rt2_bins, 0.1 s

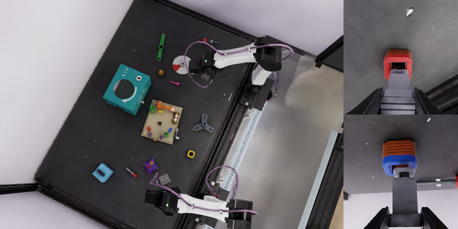R 233 -340 78, 1 -65 -76, 100 -2 3, 25. L 155 351 79, 0 -1 -100, -63 -78 0, 25. Camera 192 275 1369, 9 -20 -98, -90 -43 0

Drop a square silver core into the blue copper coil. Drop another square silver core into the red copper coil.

0 128 128 128 128 128 129 255 128 128 128 128 128 128 255
